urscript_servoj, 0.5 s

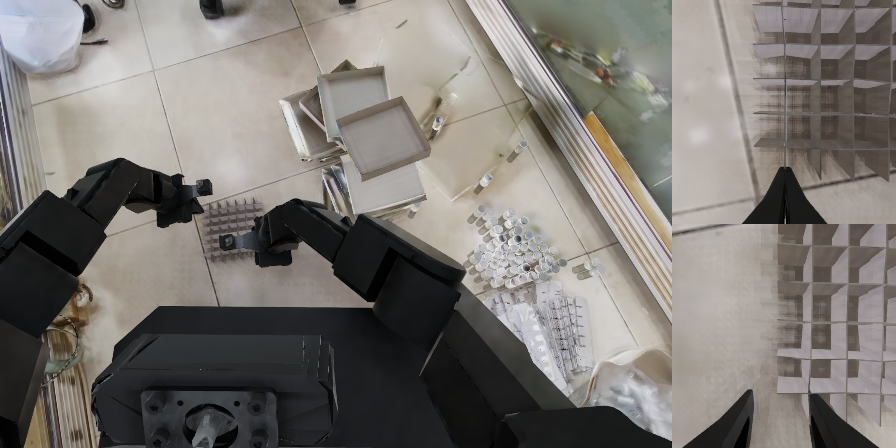R joints -32 -7 66 -37 2 44 24, 329 122 29, -7 39 -92, 98 19 1, 34. L joints 35 -26 -49 36 -16 -56 4, 419 270 37, 7 -38 -92, -99 -17 0, 0. Camera 112 -45 934, 30 1 -95, 2 -100 0
servoj([-0.5663, -0.1195, 1.1458, -0.6391, 0.0406, 0.7713, 0.4156]) # right
rq_move(169) # right
servoj([0.6146, -0.4522, -0.8523, 0.6287, -0.2794, -0.9751, 0.0763]) # left
rq_move(255) # left

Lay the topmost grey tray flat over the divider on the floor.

servoj([-0.5651, -0.0400, 1.1090, -0.7933, -0.0327, 0.8298, 0.5376]) # right
rq_move(144) # right
servoj([0.6152, -0.4522, -0.8523, 0.6287, -0.2794, -0.9782, 0.0763]) # left
